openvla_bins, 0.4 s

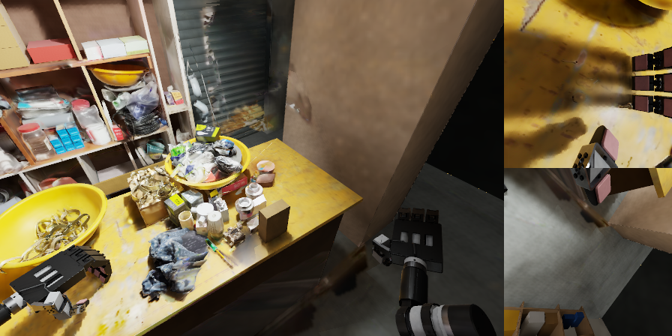R 460 263 744, -20 1 98, 97 -9 20, 117, tips -37 85 167, 69 210 227, 67 239 202, 64 257 170. L -519 400 762, 86 39 34, 25 26 -93, 73, tips -25 -97 158, -9 -171 179, -13 -194 155, -16 -212 126. Base. Camera 816, 0 -78 -62

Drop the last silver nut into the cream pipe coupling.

128 128 128 128 128 128 255 128 128 128 128 128 128 128 128 128 128 128 128 126 130 125 128 128 126 152 128 128 128 128 128 128 128 128 128 128 128 128 128 128 128
